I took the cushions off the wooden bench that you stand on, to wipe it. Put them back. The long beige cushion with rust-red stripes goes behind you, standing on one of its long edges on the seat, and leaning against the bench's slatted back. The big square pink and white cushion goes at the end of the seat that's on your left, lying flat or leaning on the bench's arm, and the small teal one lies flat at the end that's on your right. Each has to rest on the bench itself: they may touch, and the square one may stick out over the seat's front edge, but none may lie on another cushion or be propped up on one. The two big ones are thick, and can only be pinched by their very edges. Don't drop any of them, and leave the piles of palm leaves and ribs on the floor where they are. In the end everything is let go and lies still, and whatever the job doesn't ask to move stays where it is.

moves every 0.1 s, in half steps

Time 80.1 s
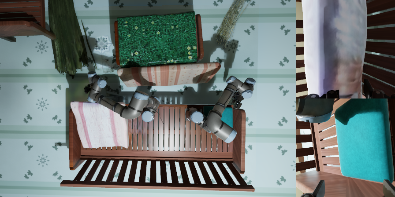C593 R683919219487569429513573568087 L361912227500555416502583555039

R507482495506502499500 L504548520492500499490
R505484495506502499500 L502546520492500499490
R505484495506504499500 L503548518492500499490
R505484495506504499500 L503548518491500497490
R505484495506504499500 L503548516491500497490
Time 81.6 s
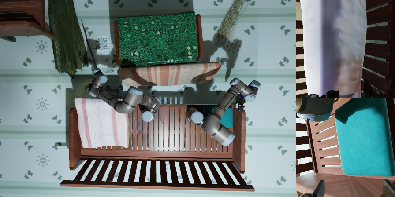C593 R686912217485574434517567572087 L361931234500545411501589545040

R504490497 L503530508
R504490497 L503526506496500499490
R504490497 L503524506
R504492497 L503522504
R502492498504502499500 L503520504496500499490
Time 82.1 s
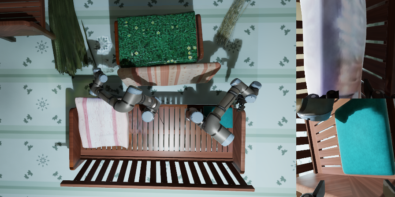C593 R686911216485575435517566573087 L361935235500544410502590544040

R502492498 L503518504
R502494498 L503518504
R502494500 L503516504
R502494500 L503514504
R502494500 L500512502
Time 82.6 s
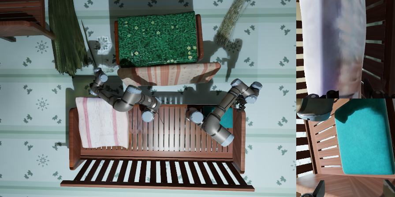C593 R687910216485575436518566573087 L361937235500542409502591542040

R502496500 L500512502498500498490
R502496500 L500512502
L500510502
R500498498 L500510502
R500498498 L500510502
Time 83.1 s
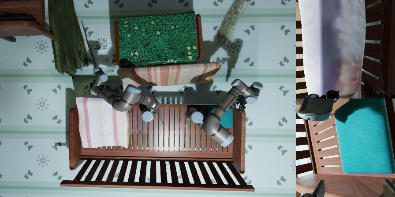C593 R687910216485576437518565574087 L361938236500542409502591542040

R500498498502500500500 L500510502
L500510502498500500490
L500510502
R502500500 L500510502
R502500500 L500508502
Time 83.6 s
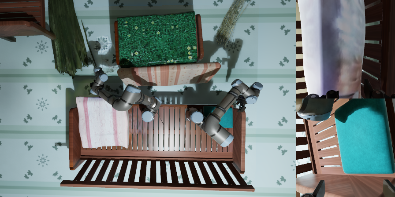C593 R687909216485576437518565574087 L361940236500541409502591541040

L502506502
L502506502
L502504500
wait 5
L502502502498498498540
L502500502498498498540
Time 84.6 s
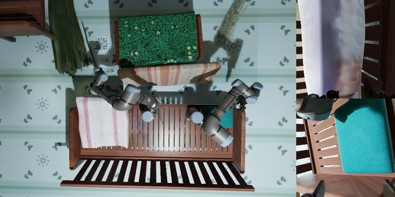C593 R687909216485577437518564574087 L361940236500541409502591541040

L501498504498498498540
L501496506500500498540
L500472547500500500540
L502448587500500500525
L533428606512500500511
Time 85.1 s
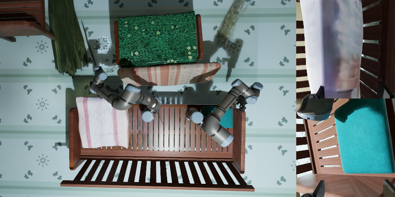C593 R687909216485576437518564574087 L361937241500540409502591540081

L565414612522498500500
L573424588524498500500
L569436565525498502500
L559452544520500500500
L550462532518500501500
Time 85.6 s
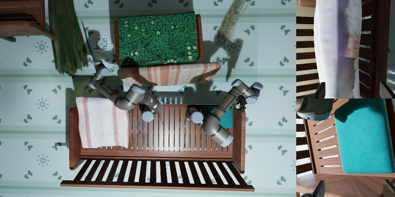C593 R687909216485576437518564574087 L370927253501550413501587550083

L547470524516500501500
L546474520516500501500
L544474520516500499500
L542476519514500499500
L542476519514498499500
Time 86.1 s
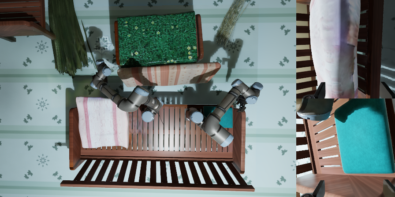C593 R687909216485576437518564574087 L376923256501557418501582557083

L542476519514498499500
L542476519514498499500
L542476519514500499500
L544476518514500501500
L544476518514500501500
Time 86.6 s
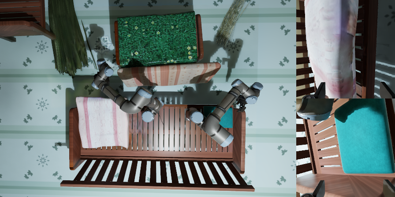C593 R687909216485576437518564574087 L382920259501563422500578563083

L544476518514500501500
L542476517514500499500
L542478517514500499500
L544478516514500499500
L544480518514500499500
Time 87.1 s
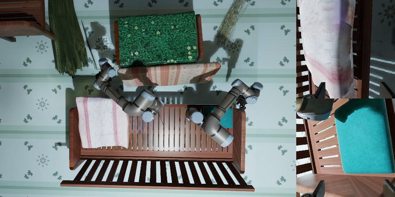C593 R687909216485576437518564574087 L387917261501568427500573568083

L544480518514498499500
L544480518512498500500
L546480518512498500500
L546480518512500500500
L546480518512500500500
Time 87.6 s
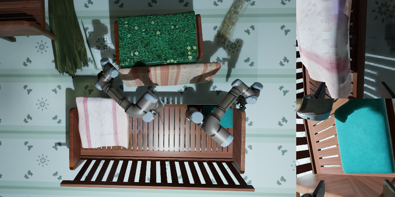C593 R687909216485576437518564574087 L394913264502573432499568573083

L546482518512500500500
L546484520512500500500
L546486520512500500500
L546486520512500500500
L546486520512500500500
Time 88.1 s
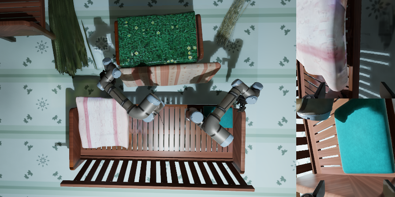C593 R687909216485576437518564574087 L401911267502577437499563577083

L546486518512498500500
L548488518512498500500
L546488518510498500500
L548490518510500500500
L548490520510500500500
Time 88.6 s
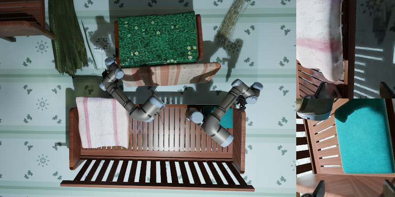C593 R687909216485576437518564574087 L406909269502581441499559581083

L548492520510500500500
L548494520508500501500
L548494520508500501500
L548494518508500501500
L550494517508498501500
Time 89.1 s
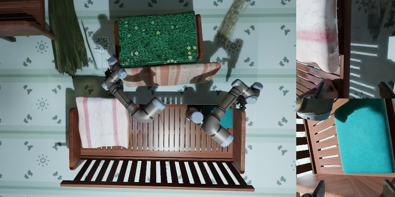C593 R687909216485576437518564574087 L414908272502583445499555583083

L548494518508498501500
L548496518508498501500
L548498518508500501500
L548500518508500501500
L550500519508500501500
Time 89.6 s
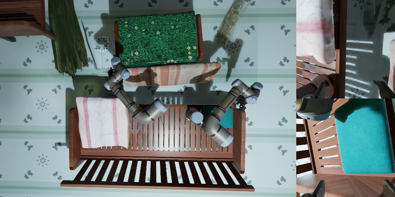C593 R687909216485576437518564574087 L420908275502585448498552585083

L550500519506500499500
L550500519506500499500
L550500517506500499500
L548500518506500499500
L548502518506500501500
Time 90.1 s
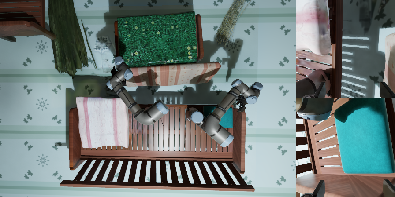C593 R687909216485576437518564574087 L428908278502587451498549587083

L548502518506500501500
L548504518506500501500
L550504517506498499500
L550504517
L550504517506498499500
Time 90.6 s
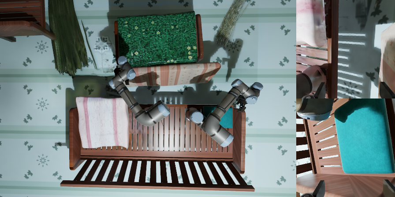C593 R687909216485576437518564574087 L435908281502589454498546589083

L550504517
L548502518506500501500
L548502518
L548502518506500501500
L550504517
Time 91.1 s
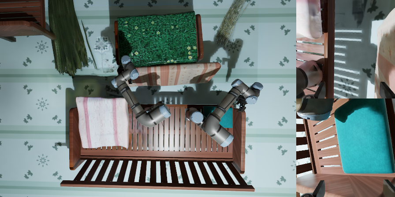C593 R687909216485576437518564574087 L441909283502590456497544590083

L550504517506500499500
L550504517
L550504517506500499500
L550504517506500501500
L548504518506500501500
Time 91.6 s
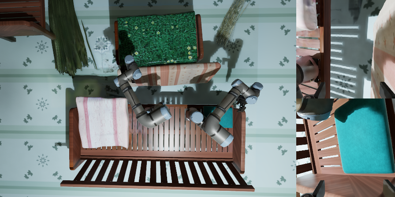C593 R687909216485576437518564574087 L448909286502591459497541591083

L548504518506500501500
L548502518
L548502518506500499500
L550502517
L550504517506498499500
